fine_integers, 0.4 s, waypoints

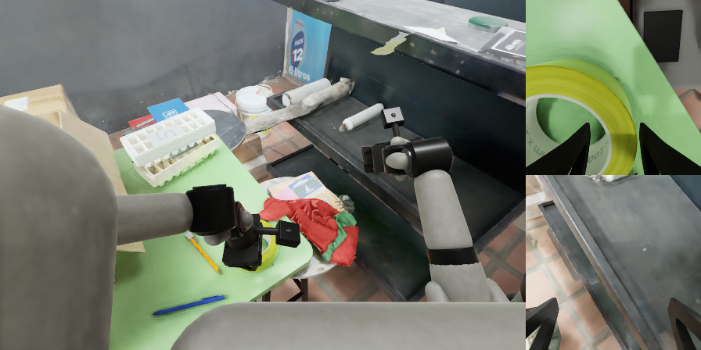R 578 -257 101, 75 -14 -65, 0 -98 21, 89. L 321 88 35, -1 -17 -99, -100 4 0, 40. Base. Camera 65 59 561, 69 1 -72, 0 -100 -1
57833,-25673,10123,26834,1365,12101,8885,32095,8752,3535,20876,-21681,1787,3994,0,0,0

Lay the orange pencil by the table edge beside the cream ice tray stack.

57815,-25659,10089,26857,1380,12109,8885,32106,9772,6404,20792,-21580,1696,3937,-30,-16,6
